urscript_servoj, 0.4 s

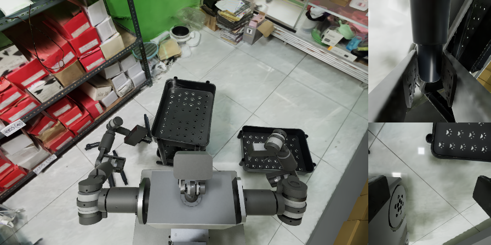R joints 136 -68 61 115 57 -136 -126, 298 -400 328, 1 2 -100, 4 -100 -2, 86. L joints -124 -82 102 -48 -58 79 -16, 483 284 150, 3 -68 -73, 34 -68 65, 21. Camera -131 18 1430, 52 1 -86, 2 -100 0
servoj([2.3676, -1.1931, 1.0694, 2.0109, 0.9935, -2.3690, -2.2062]) # right
rq_move(0) # right
servoj([-2.1580, -1.4294, 1.7818, -0.8421, -1.0049, 1.3770, -0.2800]) # left
rq_move(192) # left

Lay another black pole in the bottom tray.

servoj([-2.1251, -1.5912, 1.6319, -0.7774, -1.1778, 1.2103, -0.0078]) # left
rq_move(234) # left
